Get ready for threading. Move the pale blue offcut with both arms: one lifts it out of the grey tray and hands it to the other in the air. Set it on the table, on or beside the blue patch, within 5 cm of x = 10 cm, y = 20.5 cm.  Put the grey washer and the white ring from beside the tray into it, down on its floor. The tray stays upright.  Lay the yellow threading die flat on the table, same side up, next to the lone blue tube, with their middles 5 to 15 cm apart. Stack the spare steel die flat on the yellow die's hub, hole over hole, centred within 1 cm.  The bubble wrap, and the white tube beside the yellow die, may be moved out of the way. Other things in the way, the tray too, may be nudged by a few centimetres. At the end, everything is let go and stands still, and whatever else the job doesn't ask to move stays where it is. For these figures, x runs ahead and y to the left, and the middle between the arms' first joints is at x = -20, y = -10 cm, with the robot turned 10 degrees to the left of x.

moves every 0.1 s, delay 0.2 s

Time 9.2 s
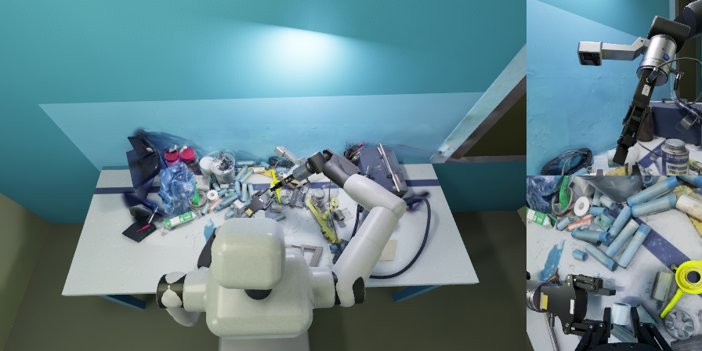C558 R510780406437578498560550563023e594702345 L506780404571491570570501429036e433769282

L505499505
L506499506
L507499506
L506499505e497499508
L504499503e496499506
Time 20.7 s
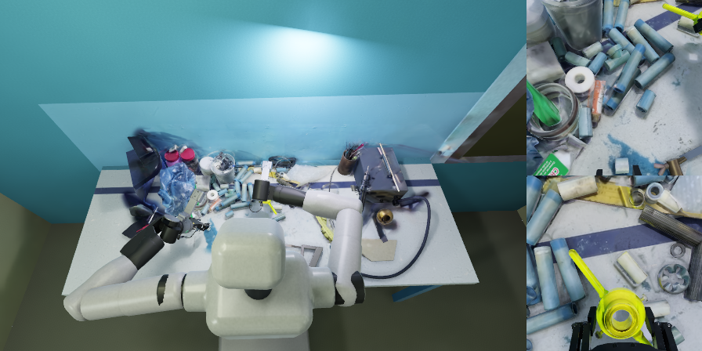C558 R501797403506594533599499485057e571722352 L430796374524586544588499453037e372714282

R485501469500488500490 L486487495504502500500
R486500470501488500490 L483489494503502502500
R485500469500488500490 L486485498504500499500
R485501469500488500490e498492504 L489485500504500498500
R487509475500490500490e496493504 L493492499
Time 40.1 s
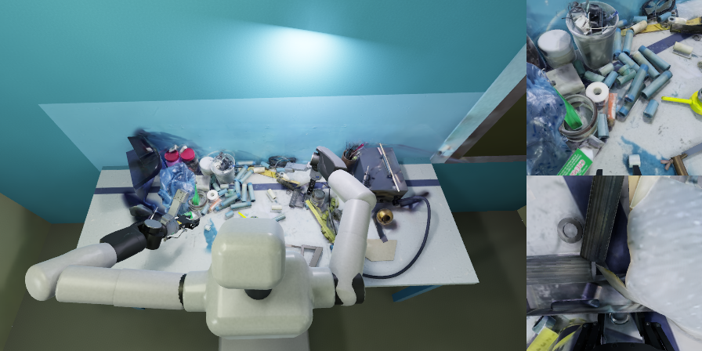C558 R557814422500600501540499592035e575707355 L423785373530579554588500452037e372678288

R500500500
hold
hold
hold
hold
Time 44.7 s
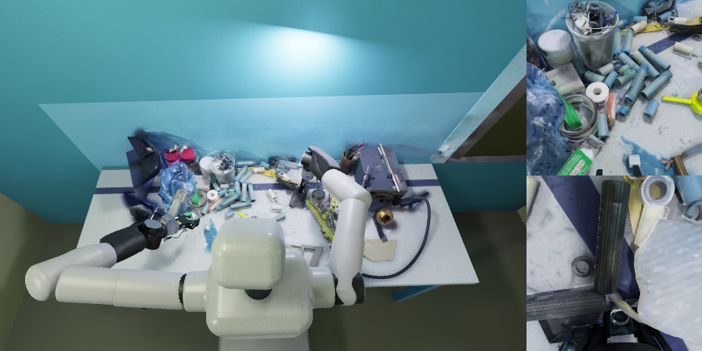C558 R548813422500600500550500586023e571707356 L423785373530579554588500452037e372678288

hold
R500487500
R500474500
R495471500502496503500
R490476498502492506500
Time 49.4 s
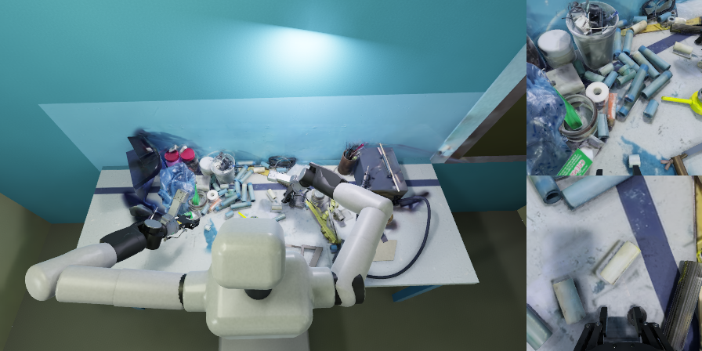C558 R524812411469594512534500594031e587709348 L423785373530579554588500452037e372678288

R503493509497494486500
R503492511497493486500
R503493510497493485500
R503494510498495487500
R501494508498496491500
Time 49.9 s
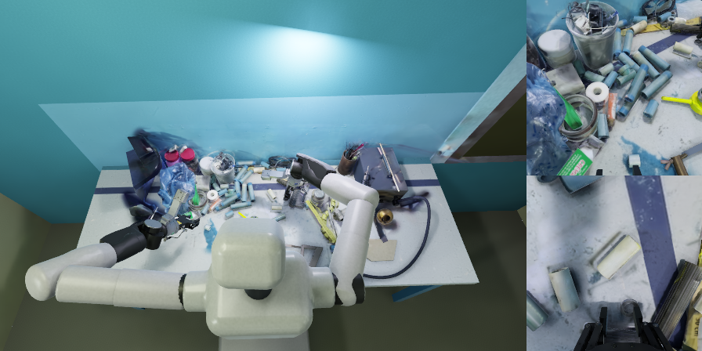C558 R526809413489599503524500597031e576705354 L423785373530579554588500452037e372678288

R502497505499498495500
R500498503
hold
hold
hold
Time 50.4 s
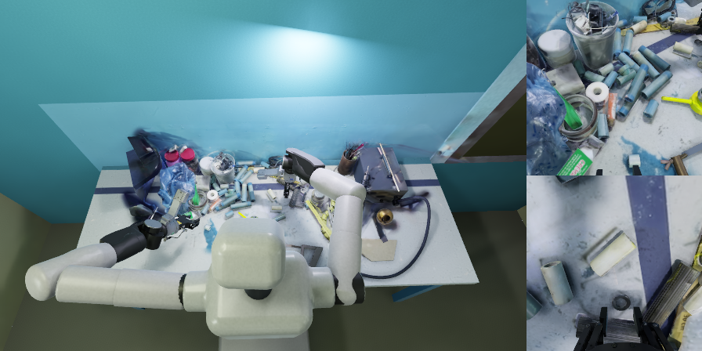C558 R527808416500600500520500598031e566703357 L423785373530579554588500452037e372678288

hold
R500501501500496500500
R501503501500492500500
R501505500500495500500
R500507500
R499508500
R500509499
R500509499
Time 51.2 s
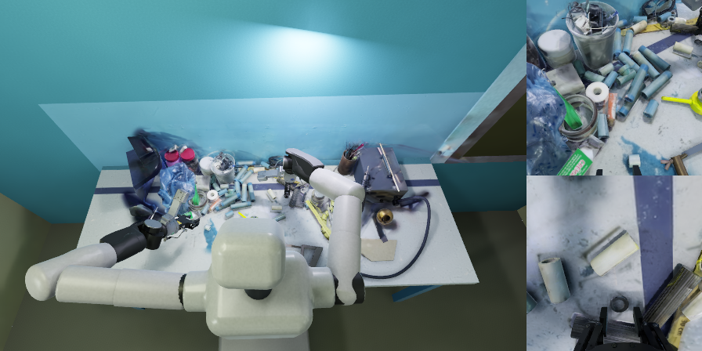C558 R527810416500600500513500599031e565704357 L423785373530579554588500452037e372678288

R500509499
R499506499
R500505499
R500504499
R500504499
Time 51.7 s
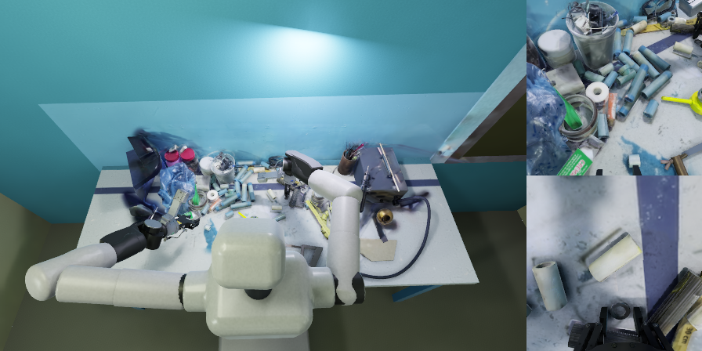C558 R527813416500600500513500599031e564706357 L423785373530579554588500452037e372678288

R500504500
R500505500
R499505499
R499505498
R500500500
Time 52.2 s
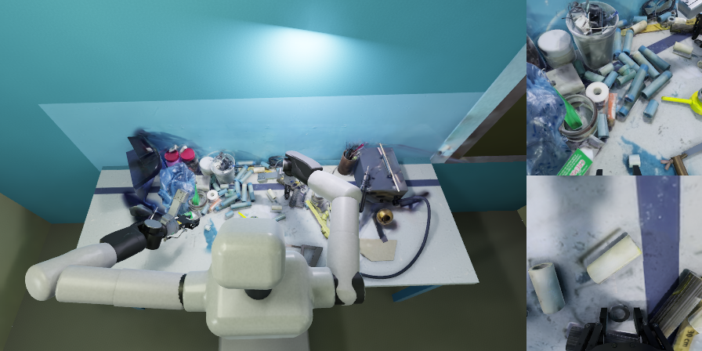C558 R527814416500600500513500599031e564707357 L423785373530579554588500452037e372678288

hold
hold
hold
hold
R500500500500500500470
R500500500500500500470
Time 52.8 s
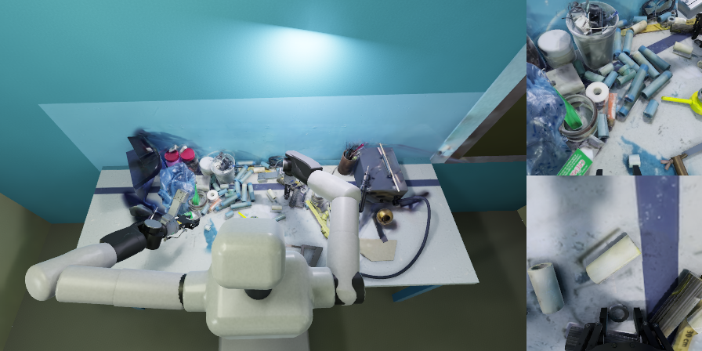C558 R527814416500600500513500599031e564707357 L423785373530579554588500452037e372678288

R500500500500500500478
R500500500500500500478
R500500500500500500478
R500488500
R500476500
R509472496501504500490
R518475489501508500490
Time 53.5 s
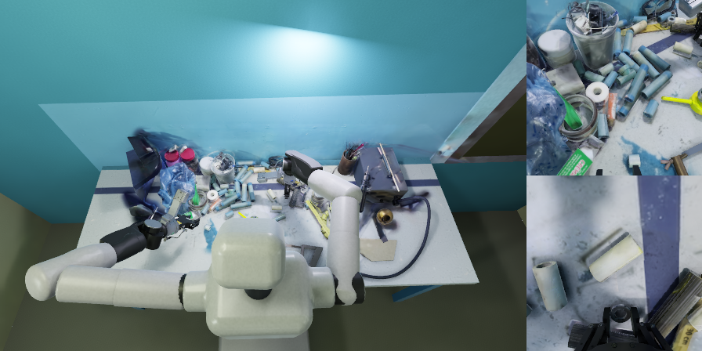C558 R527811416500600499513501599024e565705357 L423785373530579554588500452037e372678288

R523486485500509501490
R520494487500508501490
R517499488500507500490
R513499490500506501490
R510499492500505501490e517503493
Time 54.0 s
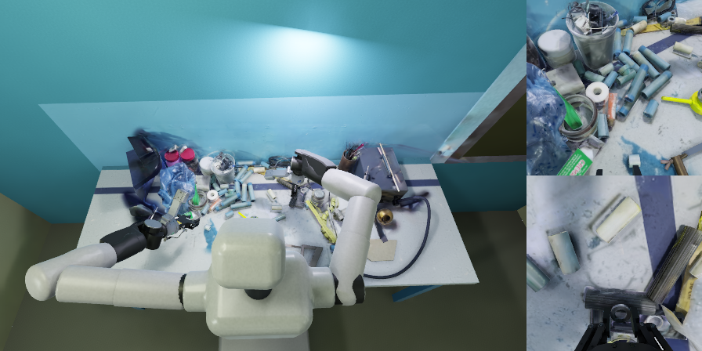C558 R536804410501600500525500597024e577699354 L423785373530579554588500452037e372678288

R508501494500504500490
R505505494
R504506495500502500490
R504505496
R504505495500502501490
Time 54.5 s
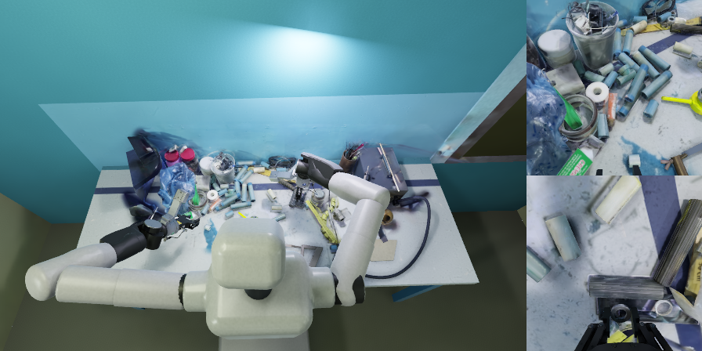C558 R540805408501600501532499595024e583700352 L423785373530579554588500452037e372678288

R504505495500503501490
R502503496
R500501498
hold
hold
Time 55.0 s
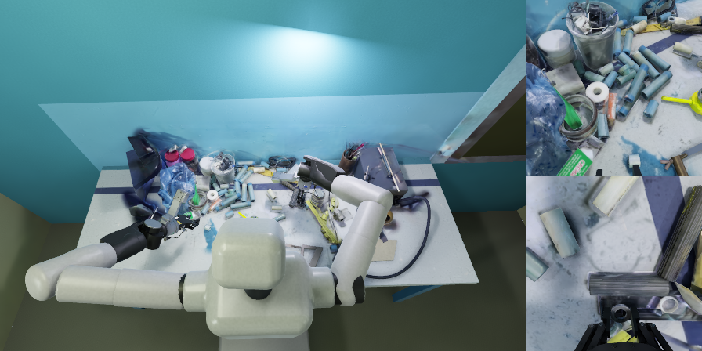C558 R542807406500600501535499594024e585701350 L423785373530579554588500452037e372678288

R500503499
R500506499
R500508500499501500490
R499508500
R499508500
R499508500
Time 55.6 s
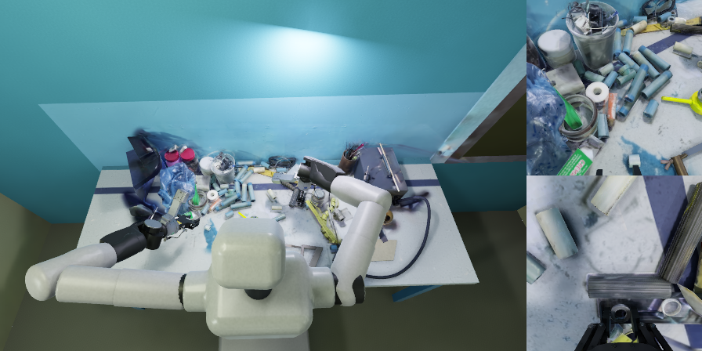C558 R542809406500600500535499594024e585703351 L423785373530579554588500452037e372678288

R499507500
R499507500
R499506500
R499504500
R499503500
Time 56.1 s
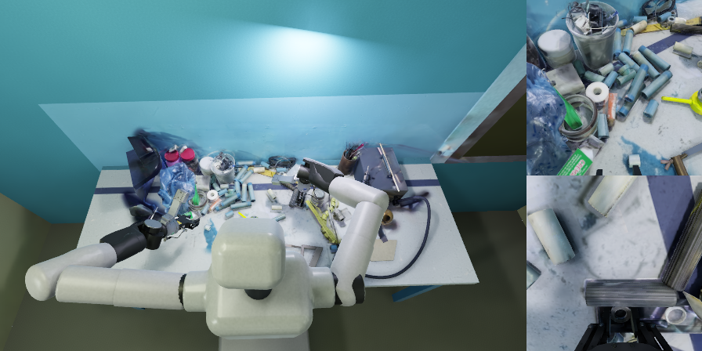C558 R542812406500600500535500593024e584705351 L423785373530579554588500452037e372678288

R499503500
R499504500
R500500500
R500500500
hold
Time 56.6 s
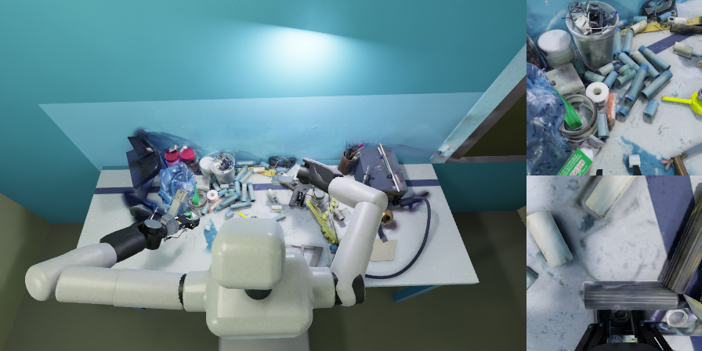C558 R542813407500600500536500593024e583705351 L423785373530579554588500452037e372678288

hold
R500500500500500500514
R500500500500500500506
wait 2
R500487500
R500473500
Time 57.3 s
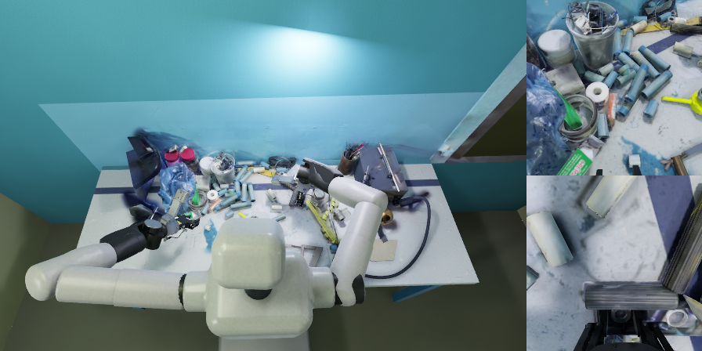C558 R542813407500600500536500593030e584704351 L423785373530579554588500452037e372678288

R494457500502500504500
R488449498504500507500
R481444496505501512500
R476444495506501515500
R480453495506501513500
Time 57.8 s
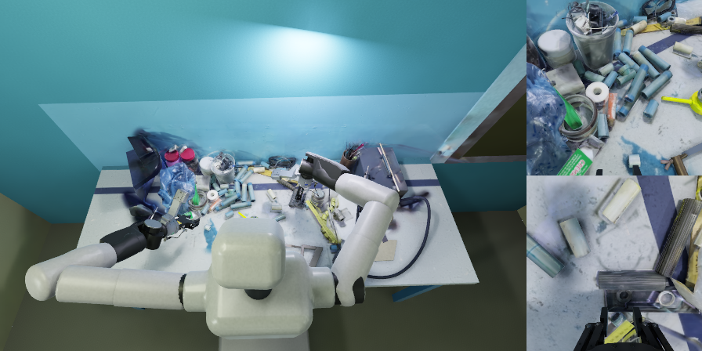C558 R538797405493600502536500593029e590697348 L423785373530579554588500452037e372678288

R484462495505500511500
R492479497502500506500
R498492501
R499498500
R499498500
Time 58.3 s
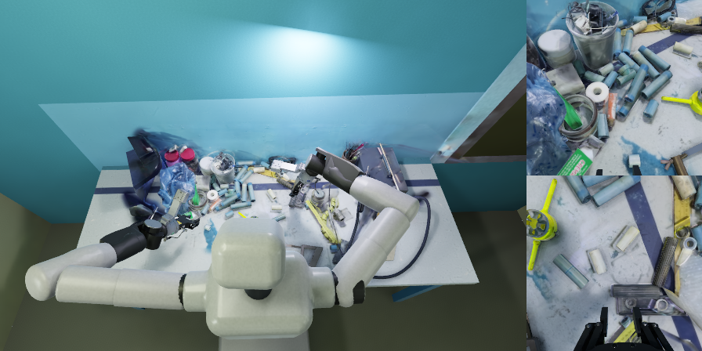C558 R531779403476597510536500593029e600693340 L423785373530579554588500452037e372678288

R499498500
R499498501
hold
hold
hold
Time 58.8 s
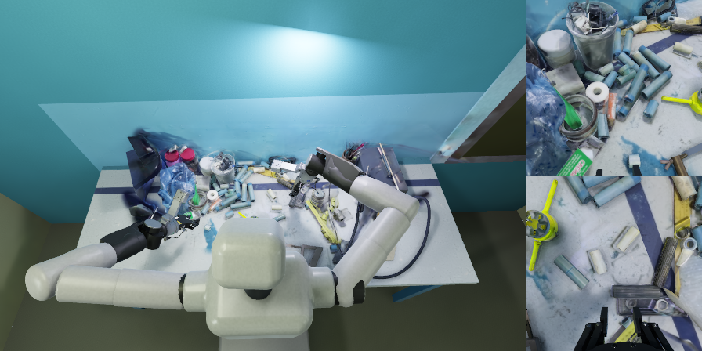C558 R530779403476597510536500593029e600693340 L423785373530579554588500452037e372678288

hold
hold
hold
hold
hold
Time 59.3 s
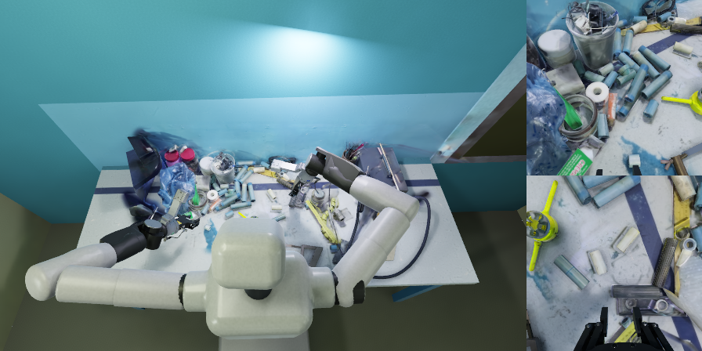C558 R530779403476597510536500593029e599693340 L423785373530579554588500452037e372678288

hold
hold
hold
hold
hold
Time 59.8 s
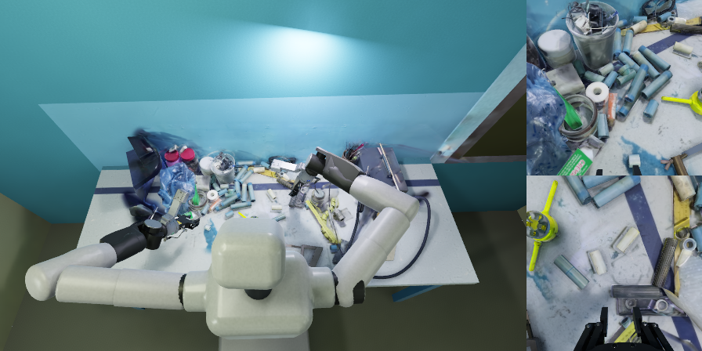C558 R530779403476597510536500593029e599693340 L423785373530579554588500452037e372678288

done
